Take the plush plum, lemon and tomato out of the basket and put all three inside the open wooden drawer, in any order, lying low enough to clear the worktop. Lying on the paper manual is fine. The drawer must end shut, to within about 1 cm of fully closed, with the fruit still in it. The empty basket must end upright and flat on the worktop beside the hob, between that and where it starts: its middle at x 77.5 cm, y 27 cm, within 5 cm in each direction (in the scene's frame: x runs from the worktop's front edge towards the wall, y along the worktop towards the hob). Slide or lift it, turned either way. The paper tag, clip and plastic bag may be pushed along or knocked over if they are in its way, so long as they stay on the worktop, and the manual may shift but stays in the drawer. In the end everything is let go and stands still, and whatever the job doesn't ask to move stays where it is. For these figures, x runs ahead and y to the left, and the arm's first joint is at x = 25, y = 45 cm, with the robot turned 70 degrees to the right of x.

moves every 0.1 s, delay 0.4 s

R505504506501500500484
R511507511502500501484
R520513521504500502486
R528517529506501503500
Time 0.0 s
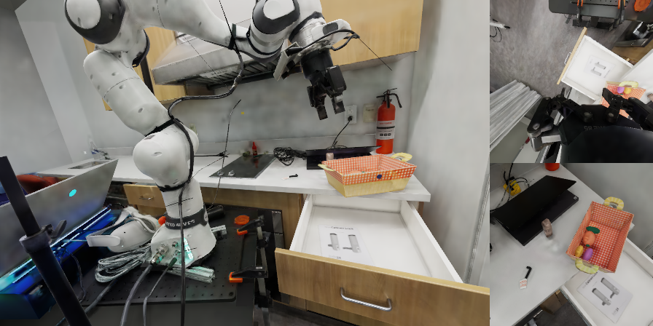C515 R555515381517596479494522597088e424440391

R532517533507501503500
R536518535508502503500
R538518536509502503500
R537517535509502503500
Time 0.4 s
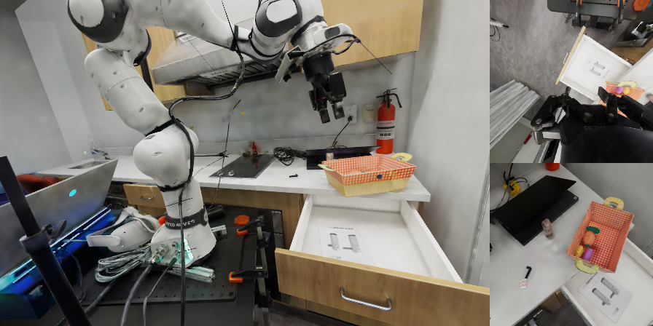C515 R557517384516597481493521598072e426440391

R538517535508502503500
R538517536508502503500
R537516536508502503500
R537517537508502504500
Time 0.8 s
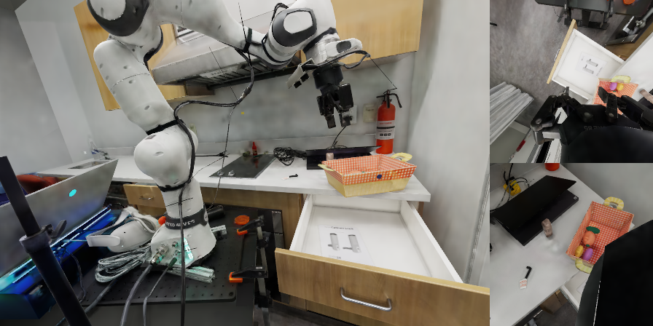C515 R565523393514598487492514599072e437438391

R538517537509502504500
R538517536509502504500
R539517537509502503500
R539518537508502503500
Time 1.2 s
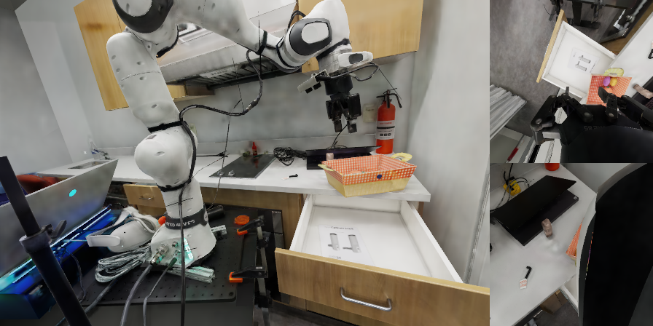C515 R574529402511599494493507599072e450439390

R538517537508502503500
R538518538508502504500
R539518538509502504500
R538517537509502504500
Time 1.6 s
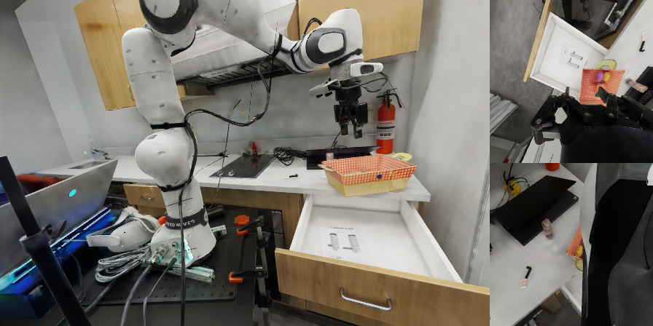C515 R583535411508600501493500600072e462441391

R538517536508502504500
R535516534508502504500
R531514532507502504500
R525510526506501503500
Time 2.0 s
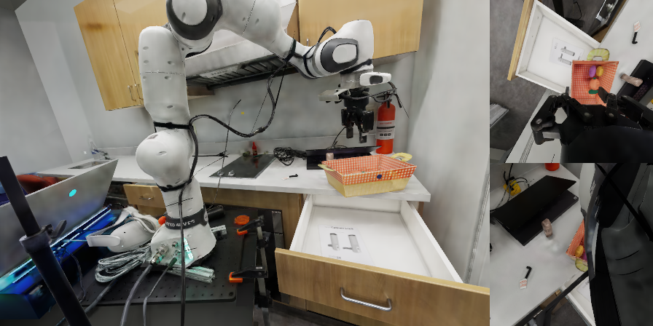C515 R592541421505600507493493600072e474445391

R521507522505501503500
R517504519505502503500
R514502517504502503500
R511502515504502503500
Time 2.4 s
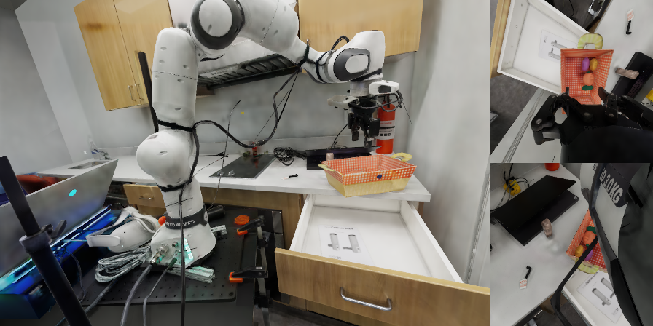C515 R601547430503599513494487599072e485450392

R509501514503501504500
R507501512503501504500
R507501512503501503500
R507501512503501503500
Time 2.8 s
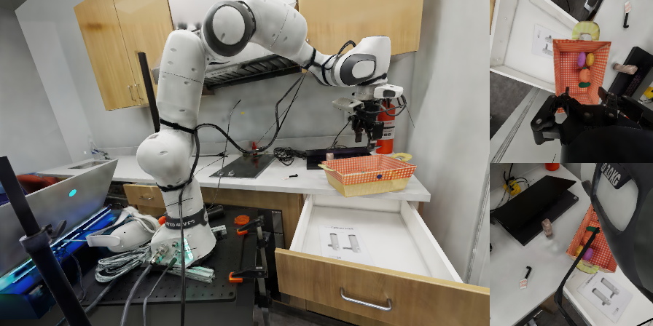C515 R606549434503599517494484598072e491454393

R506501512503501503500
R504500510503501503500
R503499508502501503500
R501498506502501503500
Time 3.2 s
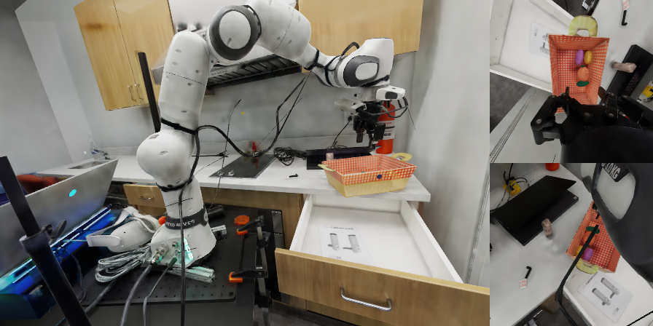C515 R608551436502598518494482598072e493456393

R500497506502501503500
R500497506502501503500
R500497505502501503500
R501497504
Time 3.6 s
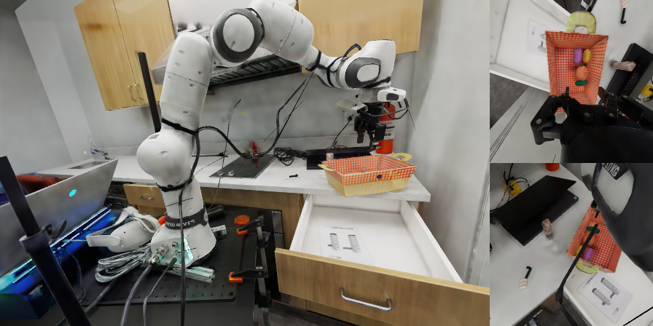C515 R609552437501598519494481598072e495457394

R501499503
R501500502
hold
hold
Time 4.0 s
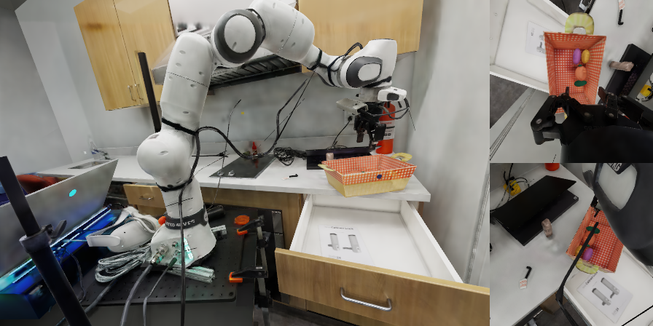C515 R609551438500598520495480598072e496458394

hold
hold
hold
R498507501503501500491
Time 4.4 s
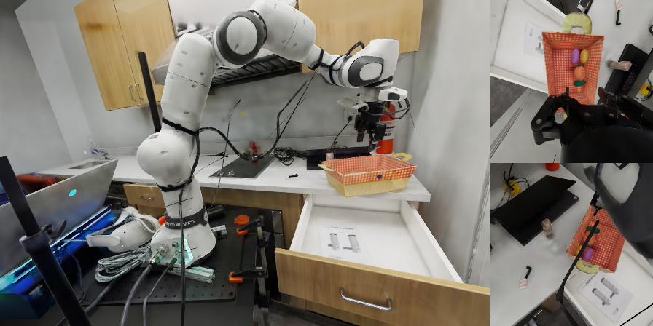C515 R609551439499598521496479598072e496458394

R497515502506501500491
R497530504510501499492
R497542503514500498500
R496546502515499498500
R495549501516499498500
R496549502517500498500
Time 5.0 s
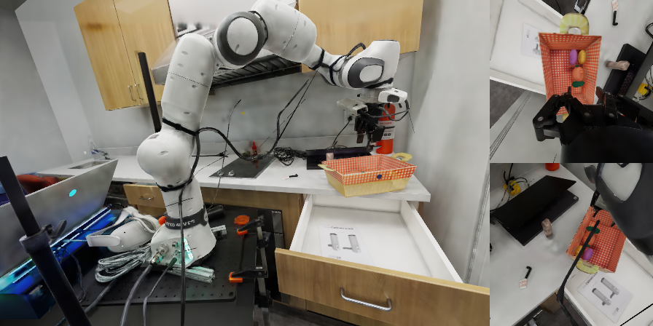C515 R609553441498597526498474597063e498459393

R496544503516500497500
R497540505512500497500
R497534506509499496500
R498528508506499496500
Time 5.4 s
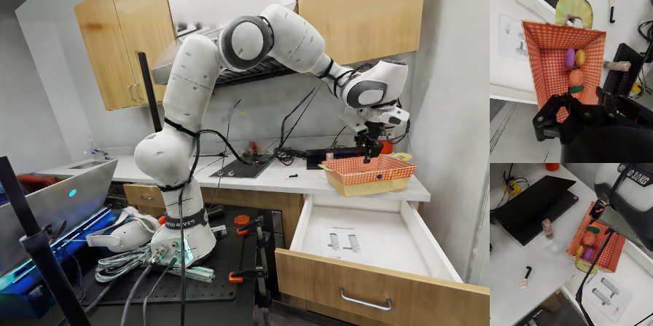C515 R608565442497592540499460592063e500462390

R498521506504499496500
R498517505502499496500
R499514503500500497500
R499512502499500497500
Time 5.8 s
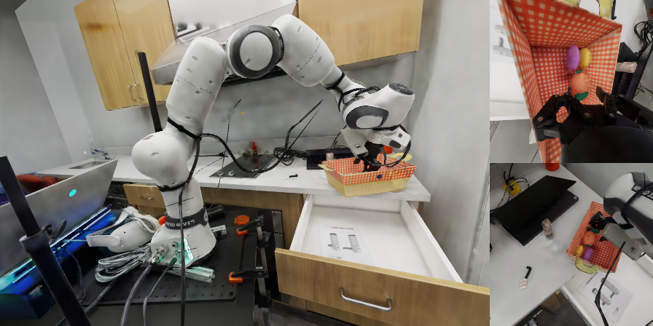C515 R607577445497585552501448585063e505467386

R499511501499500497500
R500511502499500496500
R500510501499499496500
R499510501499499497500
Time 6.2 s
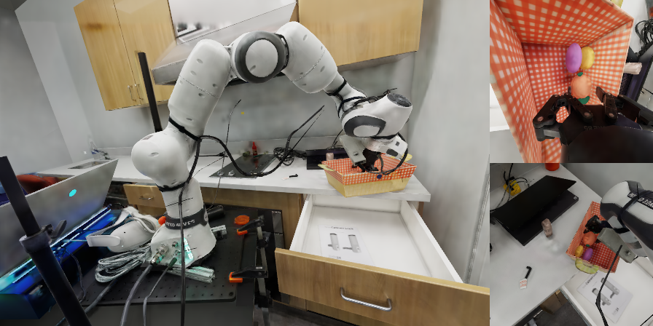C515 R607582448497584555500445584063e507469386

R499511501499499497500
R500509500499499496500
R501507499499499496500
R501505498499499496500
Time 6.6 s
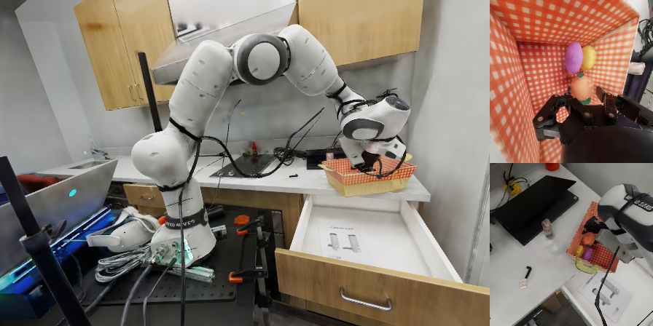C515 R607584449497583555500445584063e508471386

R501504498499500496500
R501504498499500496500
R501504498498499497500
R499504498
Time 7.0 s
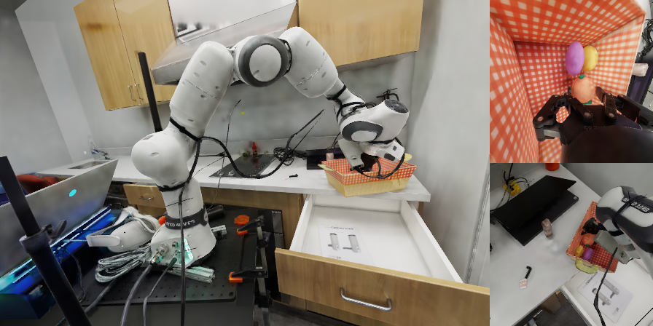C515 R606586450497583555500445583063e509471386

R498503498
R498502497
R498501497
R498500497
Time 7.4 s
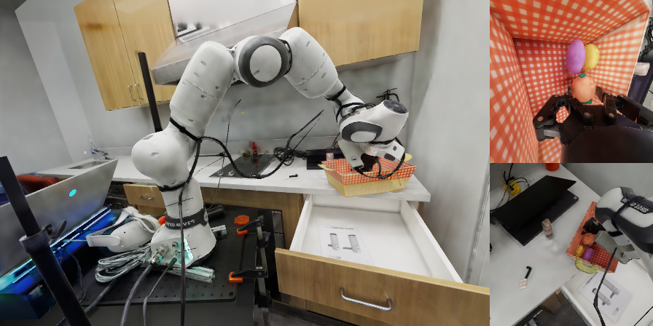C515 R607586450498584555499445584063e509471386

R498500497
R498500497
R498500497
R498500497
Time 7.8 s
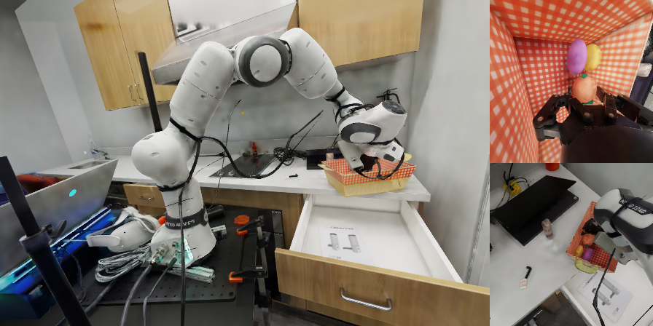C515 R607587450499584554498446584063e509471386

R498500497
R499499498
R499499498
hold
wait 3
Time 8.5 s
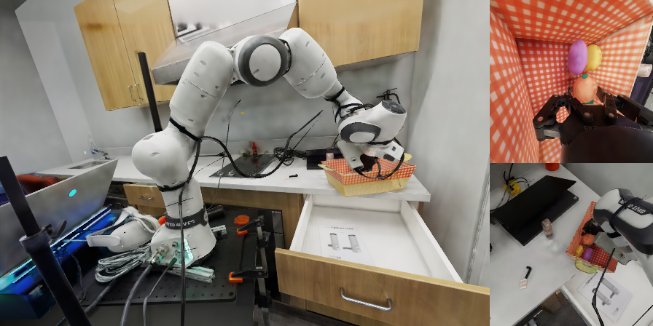C515 R607587449499584554498446584063e508471387

hold
R500499501501501500460
R500499501501501500460
R500499501501501500460
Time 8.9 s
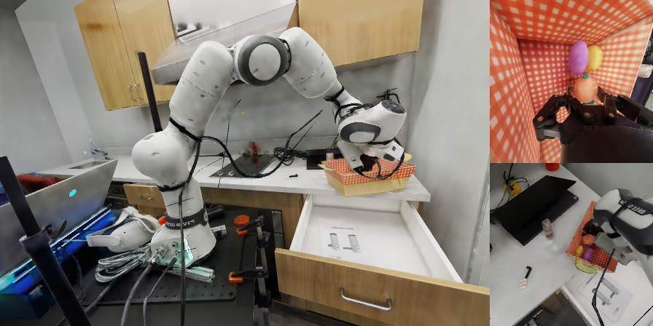C515 R607587449499584553498446584063e508471387

R501499501501501500460
R501499501501501500460
R501499501501501500460
R501499501501501500460
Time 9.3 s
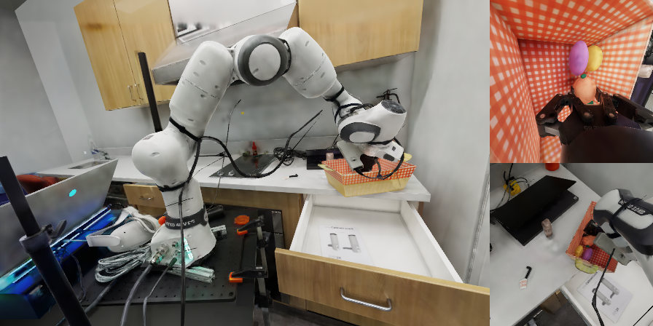C515 R606587449499585553498447585048e508471387

hold
hold
hold
R500499502
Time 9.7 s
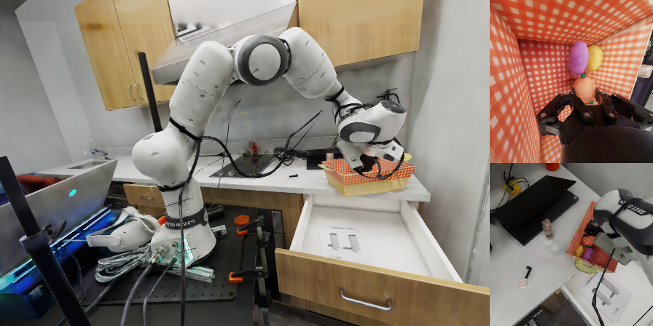C515 R607587449499585553498447585045e508471387

R500491500
R500483497
R499463490
R497445485500499500490
R493430482497495500490
R489422480495491499490
R485428472492489498490
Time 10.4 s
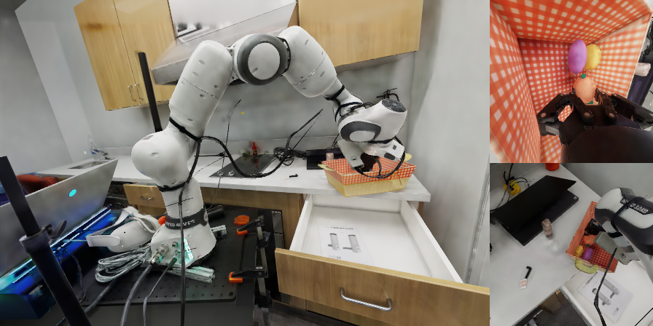C515 R607585448500584554498446584045e507469386

R484437463490488497490
R484458454490488497490
R484477448490488497490
R484491447491487497490
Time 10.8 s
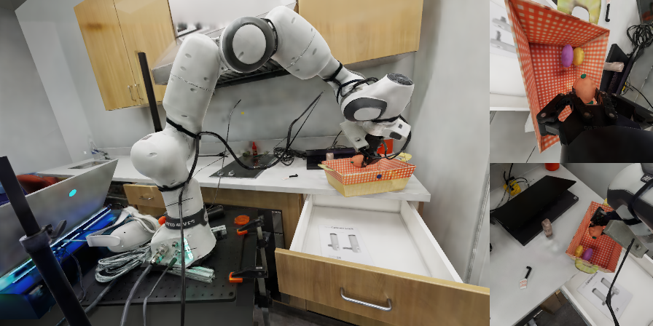C515 R608565444500585553494447584045e500462385

R484500447491488498490
R485504447492488498490
R485504449492489498490
R485507449493488497490
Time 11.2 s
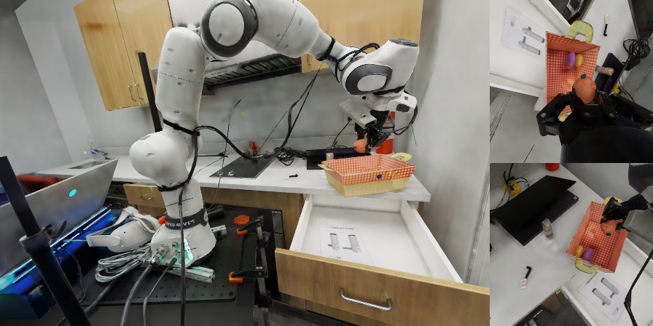C515 R604550433499588547484454587045e491454384

R485509449492488497490
R485510450492488497490
R486516453492488497490
R487522455492488497490
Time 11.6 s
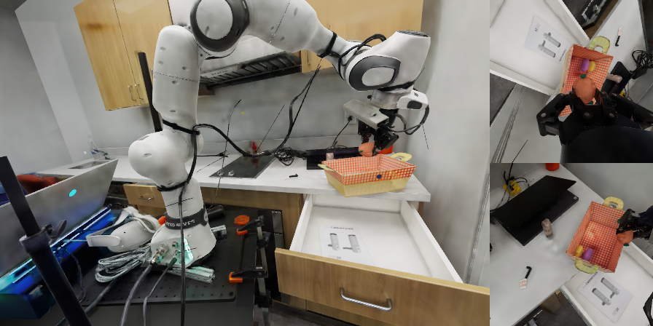C515 R601550419499591541475460588045e488452382

R490525458492488497490
R493532462492488496490
R495537466491488495490
R497539469491488495490
